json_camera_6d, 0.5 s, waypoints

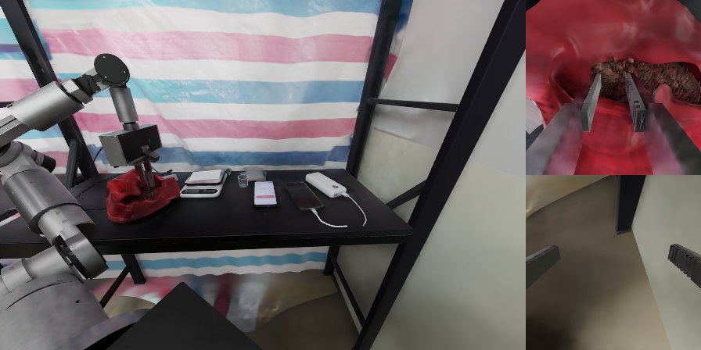R 341 552 473, 14 50 86, 97 9 -21, 92. L -356 31 560, 0 91 42, -7 42 -90, 22. Base. Head 33 26. Camera 327, 0 -90 -43
{"right": {"position": [0.341, 0.552, 0.473], "rotation": [0.178, -0.864, 0.471, 0.974, 0.087, -0.208], "gripper": 0.092}, "left": {"position": [-0.356, 0.031, 0.560], "rotation": [0.997, 0.030, -0.067, -0.073, 0.423, -0.903], "gripper": 0.022}, "base": [0.000, 0.000, 0.000], "head": [0.576, 0.453]}

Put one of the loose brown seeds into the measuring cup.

{"right": {"position": [0.341, 0.552, 0.474], "rotation": [0.179, -0.865, 0.470, 0.974, 0.089, -0.207], "gripper": 0.092}, "left": {"position": [-0.359, 0.031, 0.568], "rotation": [0.992, 0.053, -0.113, -0.124, 0.421, -0.899], "gripper": 0.016}, "base": [0.000, 0.000, 0.000], "head": [0.573, 0.453]}
